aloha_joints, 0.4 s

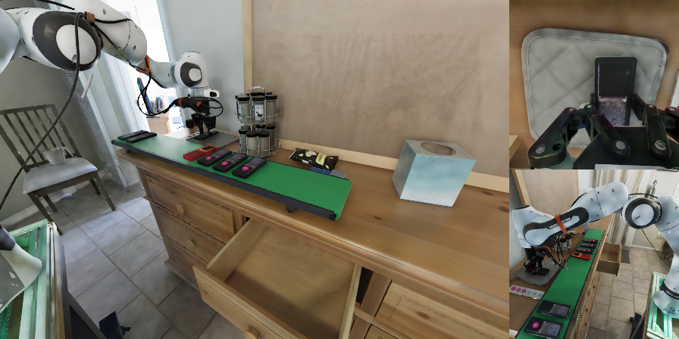R joints 12 48 12 -69 -10 116 11, 713 255 37, 0 0 -100, -25 97 0, 53. Camera 250 -611 335, 59 66 -47, 73 -68 -4
[0.205, 0.830, 0.208, -1.202, -0.183, 2.018, 0.193, 0.61]

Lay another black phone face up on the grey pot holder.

[0.206, 0.846, 0.205, -1.205, -0.184, 2.034, 0.196, 0.15]
